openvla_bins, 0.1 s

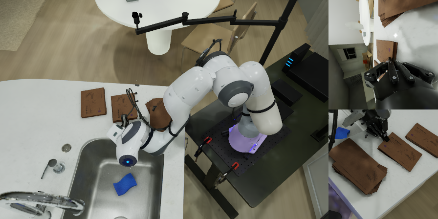R -199 47 1182, -18 -45 88, 9 88 46, 7. Camera 1039, 1 -55 -84

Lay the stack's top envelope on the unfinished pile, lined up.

128 128 128 128 128 128 0
